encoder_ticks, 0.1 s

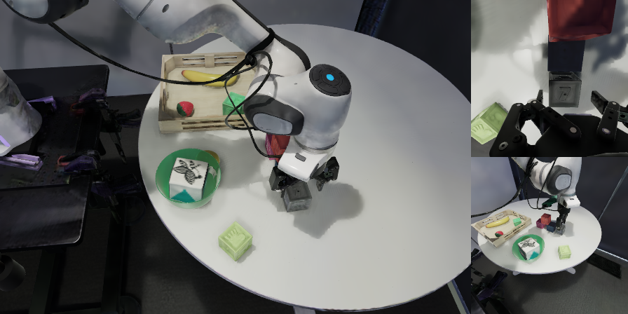R joints -15 57 -6 -75 7 133 64, 702 -240 49, 1 0 -100, 100 9 1, 88. Camera 503 -663 783, 6 59 -80, 100 -10 1
1882,2702,1984,1195,2126,3557,2775,88

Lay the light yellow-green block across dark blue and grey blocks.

1871,2621,1988,1125,2113,3540,2719,88
